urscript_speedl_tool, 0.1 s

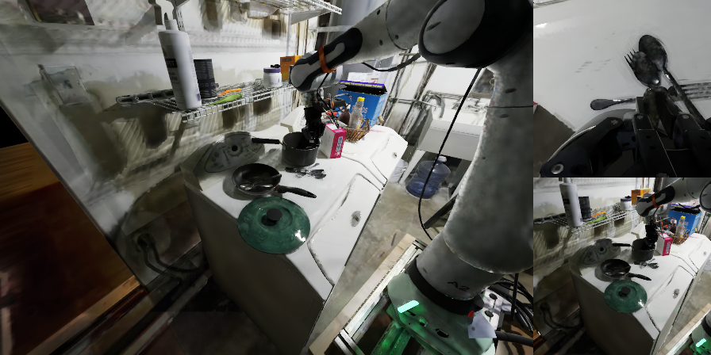R 223 348 740, 19 95 -24, -79 1 -61, 19. Camera 478, 1 58 81, 100 -2 0

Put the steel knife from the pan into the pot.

speedl(in_tool([0.003, 0.003, -0.004, 0.05, 0.02, 0.01]), a=5)
rq_move(153)
